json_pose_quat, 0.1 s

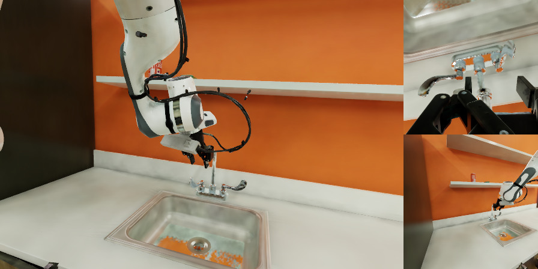R 630 -145 188, 46 -10 -88, 25 97 2, 60. Camera -83 -353 424, 95 27 -16, 29 -96 6
{"arm": {"position": [0.630, -0.145, 0.188], "rotation": [0.241, 0.122, 0.963, -0.020], "gripper": 0.060}}

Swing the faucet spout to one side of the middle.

{"arm": {"position": [0.644, -0.167, 0.213], "rotation": [0.232, 0.087, 0.969, -0.019]}}
